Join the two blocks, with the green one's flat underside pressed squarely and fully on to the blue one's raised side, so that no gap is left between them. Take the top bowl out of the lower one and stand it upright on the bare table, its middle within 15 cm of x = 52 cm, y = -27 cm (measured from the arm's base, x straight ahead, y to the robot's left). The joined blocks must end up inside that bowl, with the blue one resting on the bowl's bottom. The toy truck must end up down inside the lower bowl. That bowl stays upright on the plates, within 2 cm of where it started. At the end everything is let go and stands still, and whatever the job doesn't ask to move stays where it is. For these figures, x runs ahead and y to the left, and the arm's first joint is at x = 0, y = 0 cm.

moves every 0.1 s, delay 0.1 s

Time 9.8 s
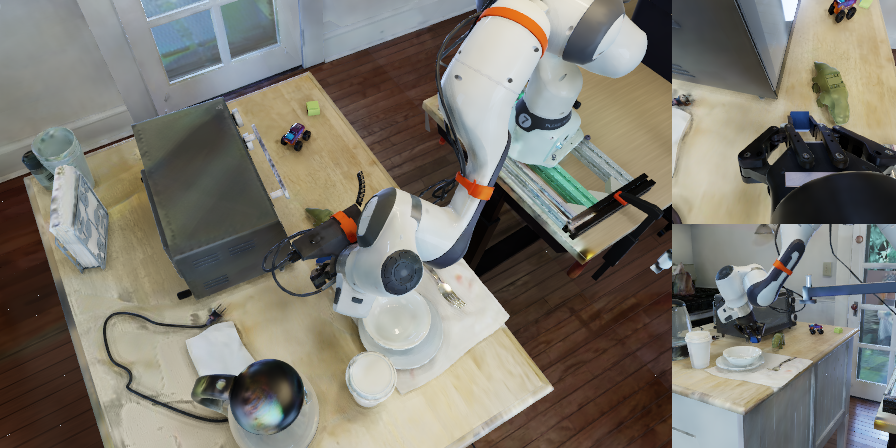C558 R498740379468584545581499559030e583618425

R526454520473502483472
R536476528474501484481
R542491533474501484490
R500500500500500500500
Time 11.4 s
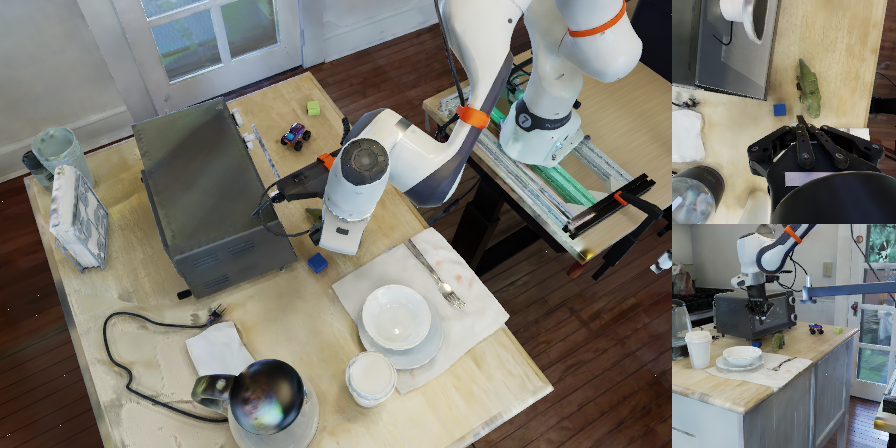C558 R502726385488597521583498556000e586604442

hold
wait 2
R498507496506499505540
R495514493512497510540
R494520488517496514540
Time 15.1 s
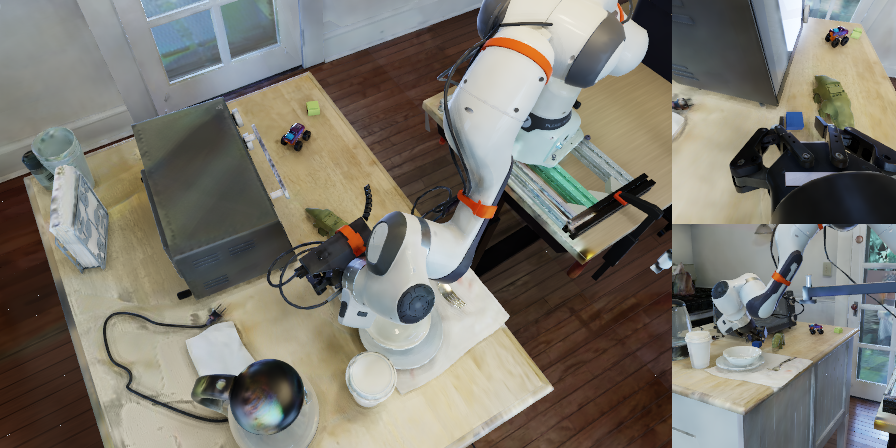C558 R495745382456568558578497562058e584625417

R493512501497499501500
R493513501497499501500
R492513500497499501500
R492511499497499501500
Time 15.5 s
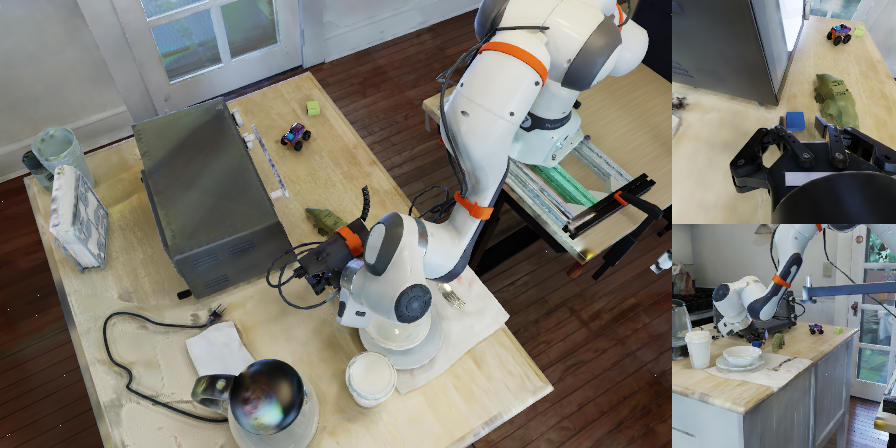C558 R495747383456568558578497562058e583627417

R493508498497499501500
R494506498496498501500
R495504497496498501500
R495504498497499501500
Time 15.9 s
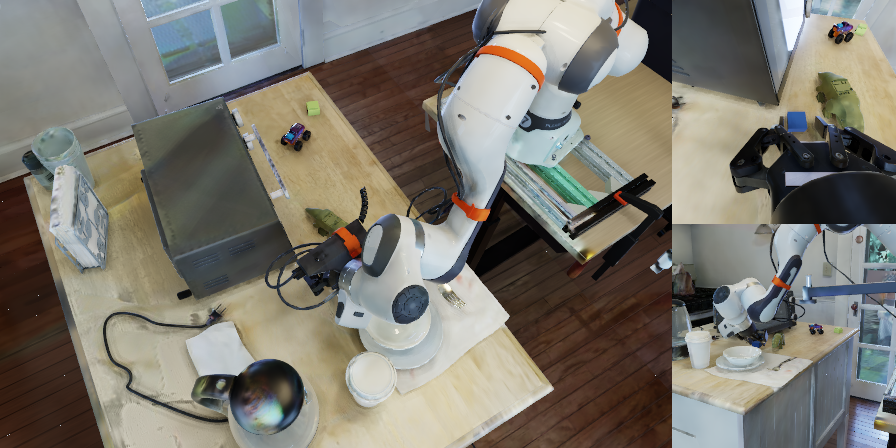C558 R494749383456568558578497563058e582628416

R498503500
R499503501
hold
hold
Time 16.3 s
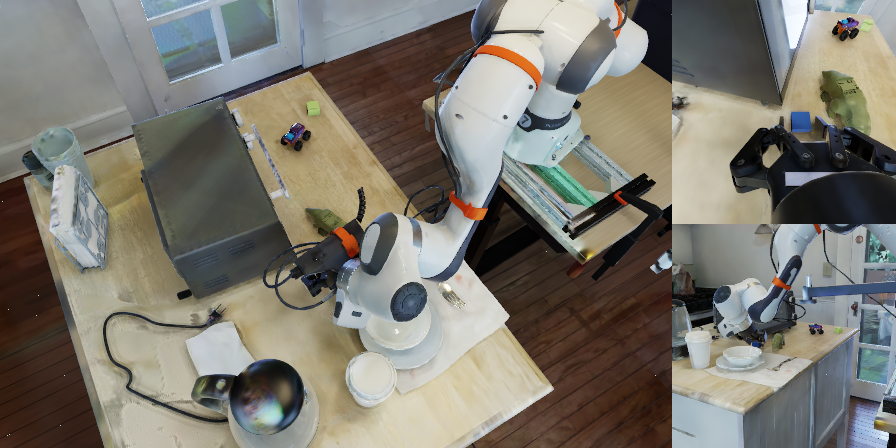C558 R492750383455569556577499563058e582628417

hold
R502499501
hold
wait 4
R501498500500500500460
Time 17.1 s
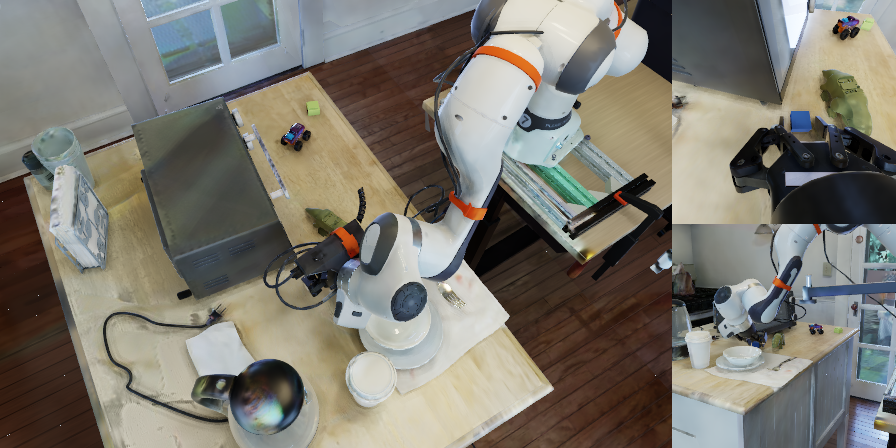C558 R493750383455569556577499563058e582628417

R501498500500500500460
R501498500500500500460
R501498500500500500460
R501498500500500500464
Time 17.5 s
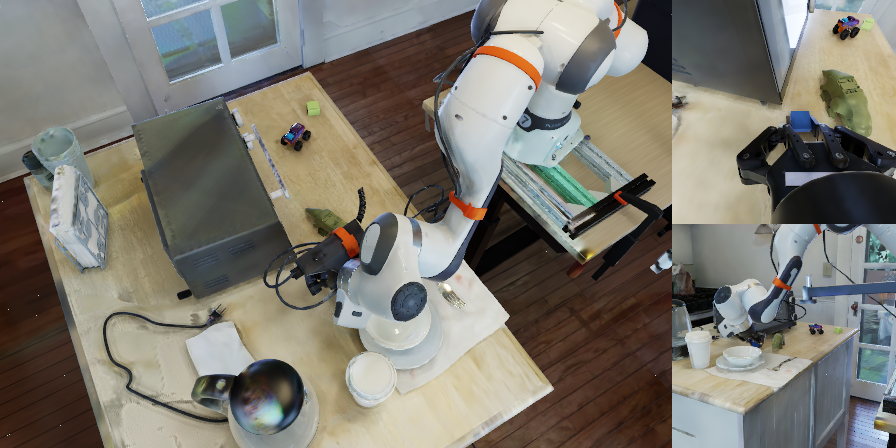C558 R493750383455569556577499563034e582628417

R501499500500500500469
R501499500500500500469
R501500500500500500469
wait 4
R504478498494500496490
R508456497489501492490
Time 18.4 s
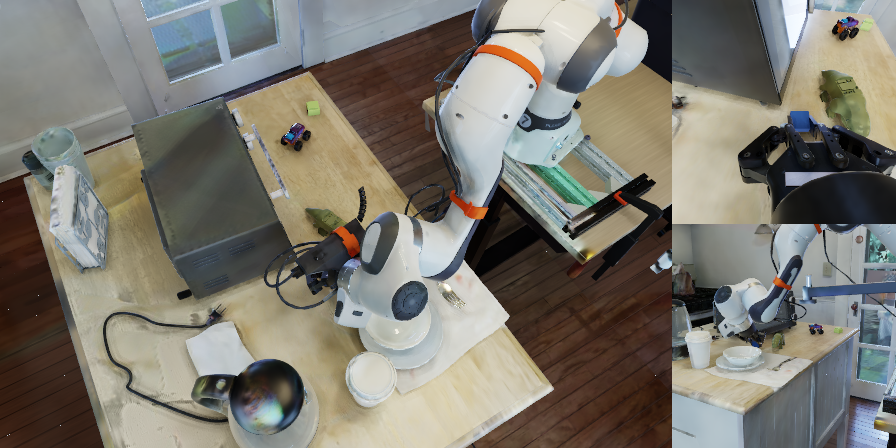C558 R493750383455569556577499563032e582628417

R514437498484502487490
R519428501481502483490
R526440510479502481490
R532458517479501481490
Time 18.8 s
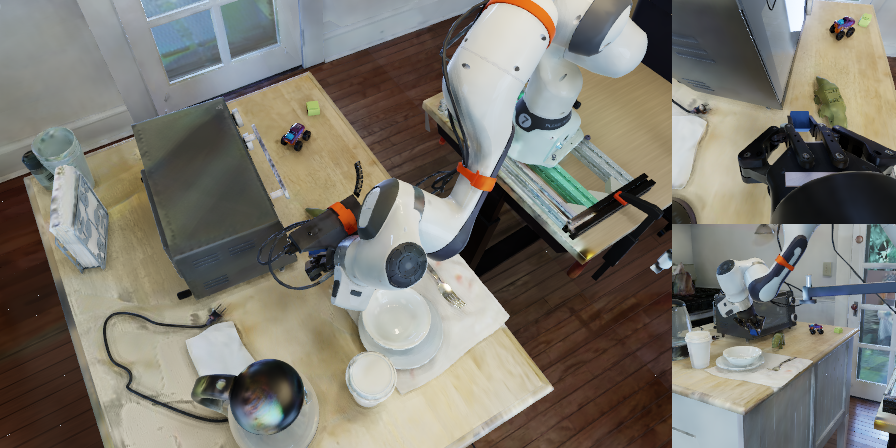C558 R495733381462581546579502562032e585615426

R537480524479501481490
R541494527479501481490
R541501528478500481490
R541502528478500482490
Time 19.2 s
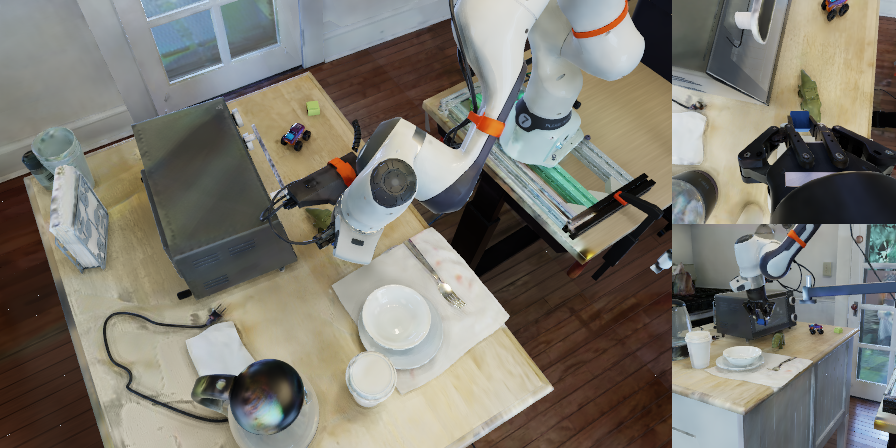C558 R502725385476592530580501559032e589603439

R539500528477500483490
R537498527477501484490
R536497526477501484490
R534497525477500485490
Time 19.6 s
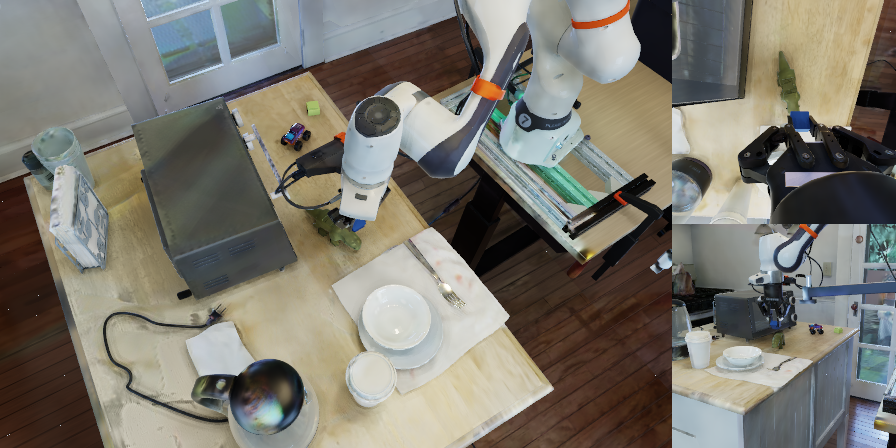C558 R513727394494599509582500557032e594596450

R532498524477500486490
R530499523477500487490
R529499522476500487490
R528499521476500487490
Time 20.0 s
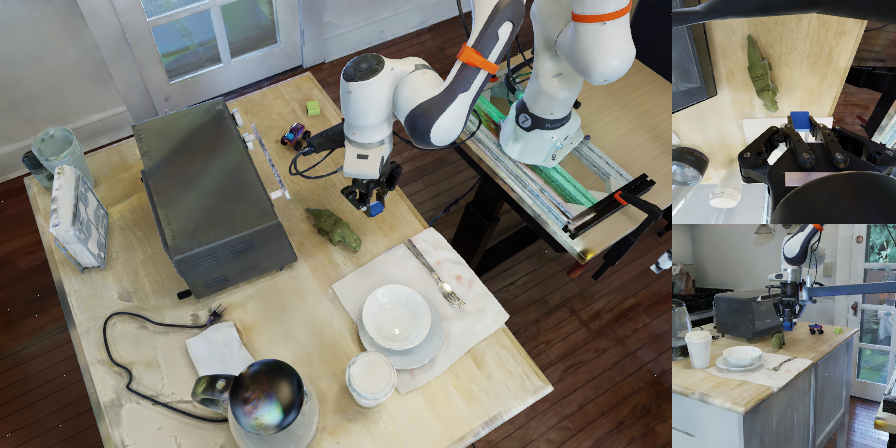C558 R525728404512598484584498555032e600592458

R528502519476500486490
R526504516475500486490
R519511510477500487490
R512519505478500489490
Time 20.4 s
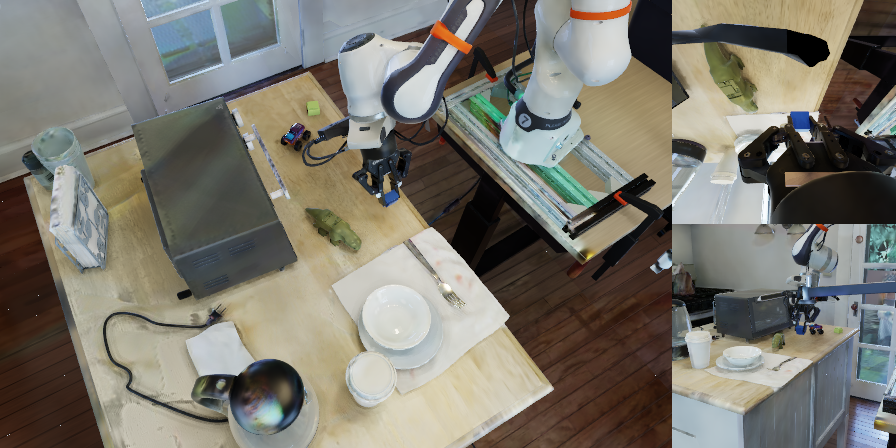C558 R534731412525590464585498553032e600591462

R504524497481499491490
R498528491484499493490
R494520488488499495490
R490517486488499496490
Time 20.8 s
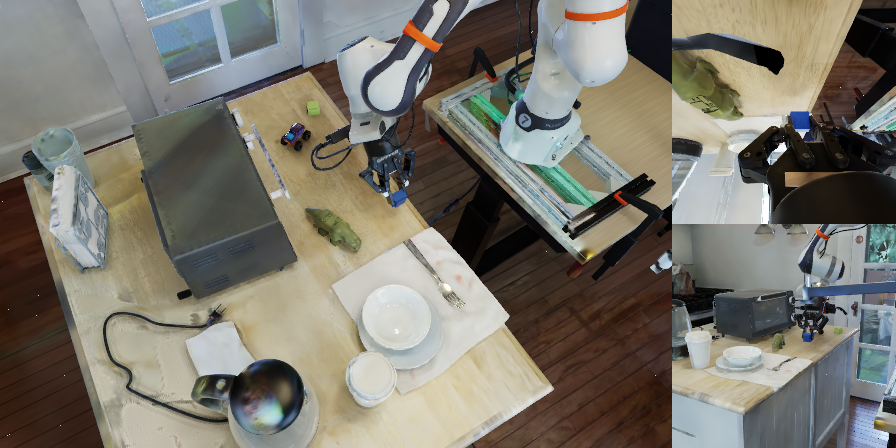C558 R539738416531582453585497552032e594593464

R487514485488499497490
R486513486488500497490
R486508487490500498490
R486507488490500498490
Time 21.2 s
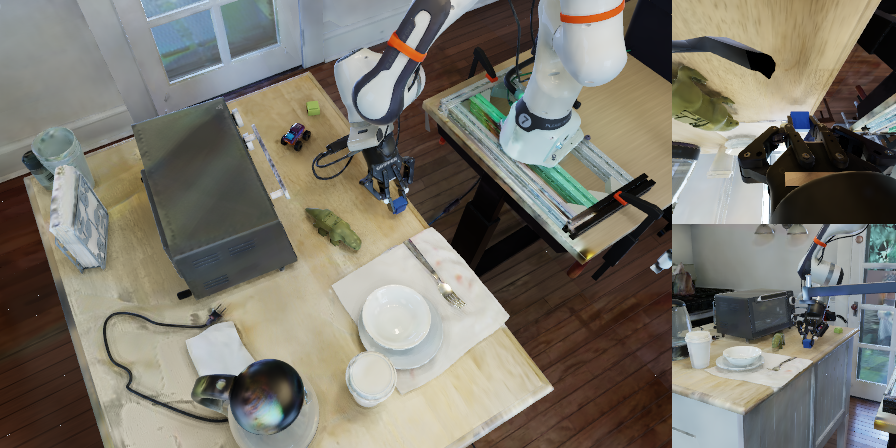C558 R540743415534579449585497552032e588596464

R486505487490500498490
R486505487490500498490
R486506487490500498490
R487507488490500499490
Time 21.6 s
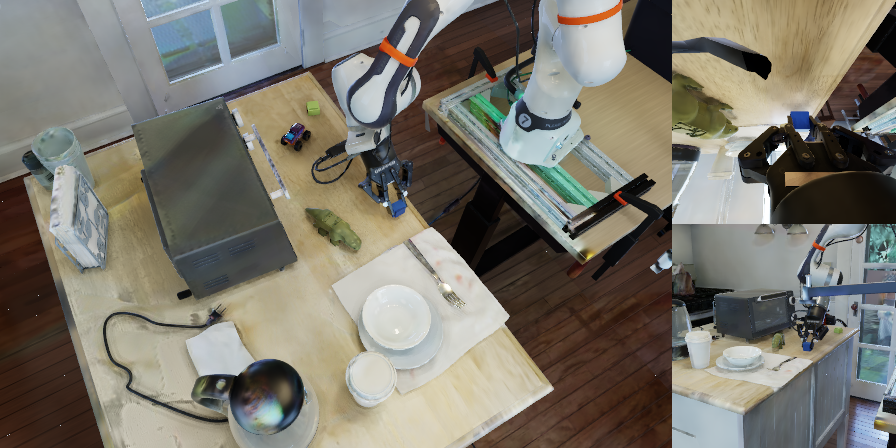C558 R540747415535577447585496552032e584599464

R487507488490500499490
R487504488491500499490
R487501488492500499490e484511508
R486498488492500500490e486509508
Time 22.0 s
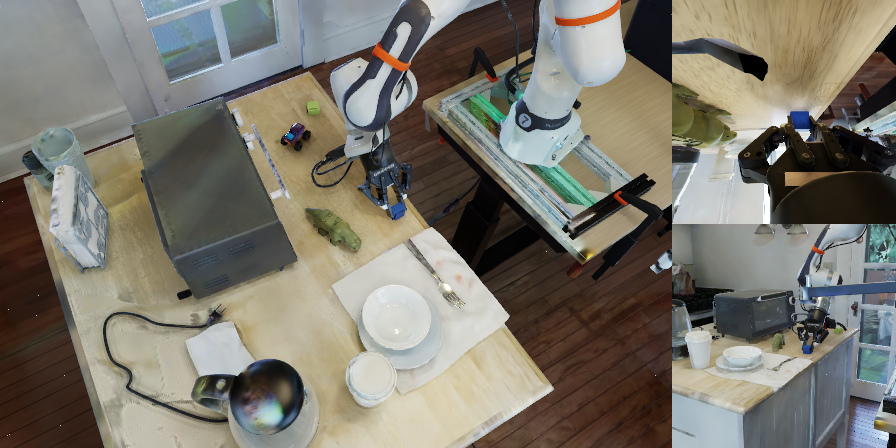C558 R540749415536576446586496552032e581601464

R487498488492499500490
R487498489493499500490
R488498489494499500490
R490498490494499500490
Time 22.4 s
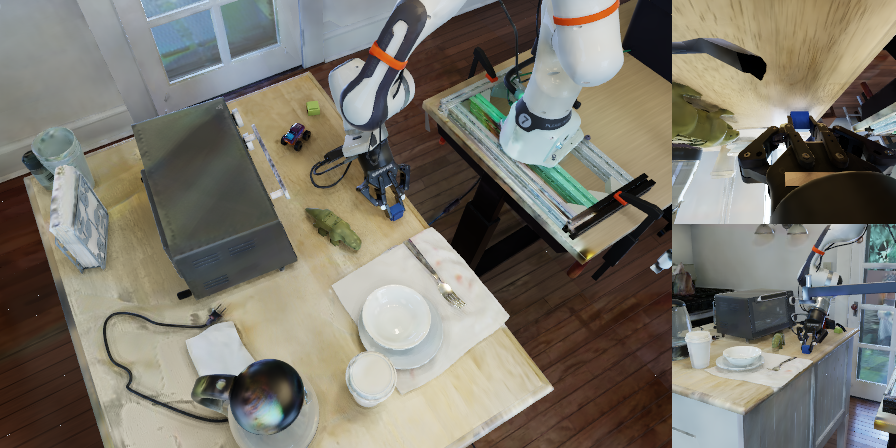C558 R538749414536574444586498552032e580602465

R493499493496500500490
R496499495
R499499498
R501498499
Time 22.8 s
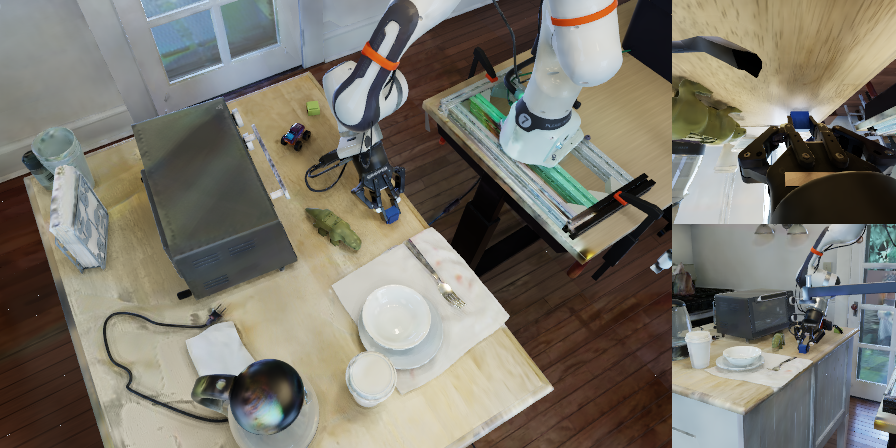C558 R536749412537572441585500552032e577603466

R502498500
R501498500
R501499501
R501499501
R501499501
R501499501
R501499501
R501499501
R501499501500500500539
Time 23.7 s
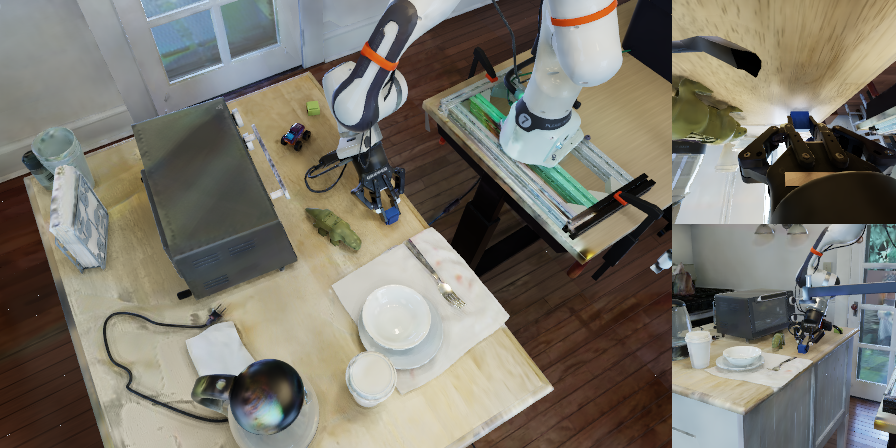C558 R536749412536571440585500552032e577603466

R501499501500500500539
R501499501500500500539
R501499501500500500530
R502499501500500500522
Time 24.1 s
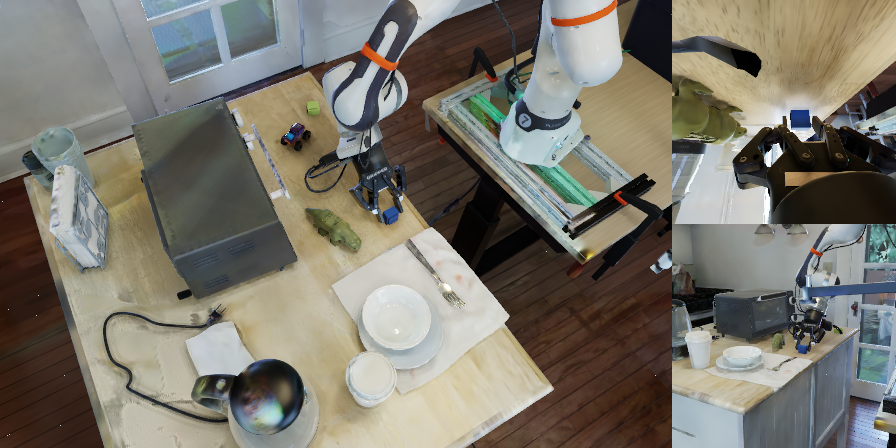C558 R536749412536572440585500552053e577603466

R502499501500500500513
hold
hold
hold
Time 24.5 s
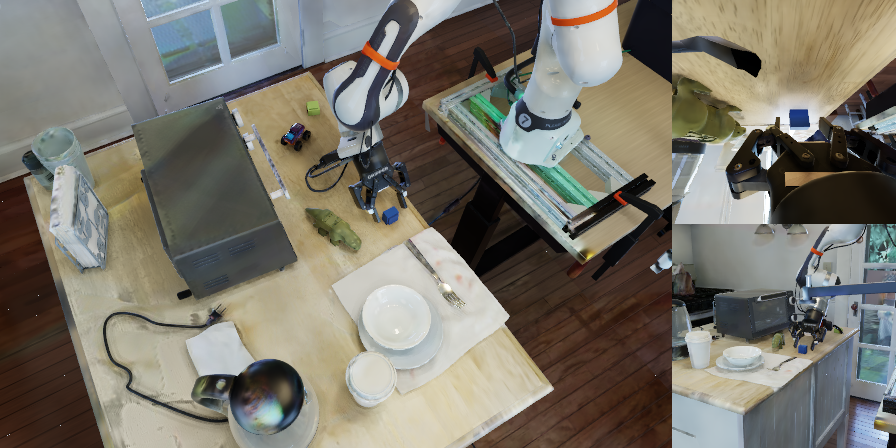C558 R536749412536572440585500552071e578603466

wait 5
R499500500507500505500
R499500500514500509500
R500500500521500513500
R502499499525500514500
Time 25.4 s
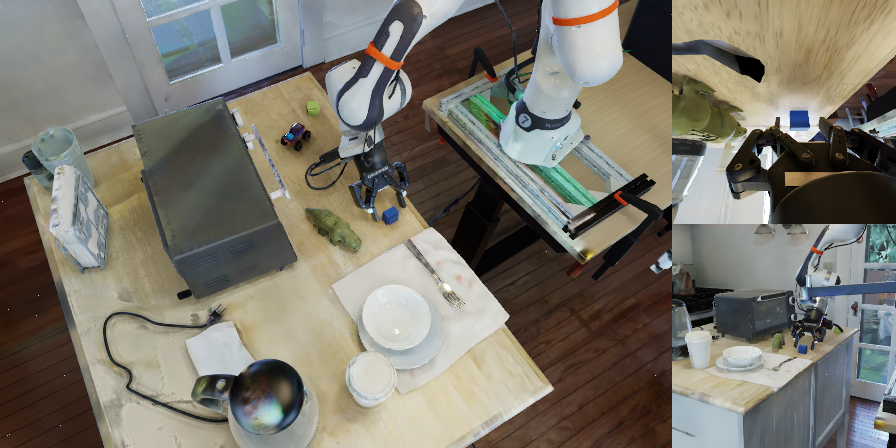C558 R536749413534574442586501552071e579602465

R503497499527499515500
R502497500527499516500
R501497502527500516500
R500498503526500516500
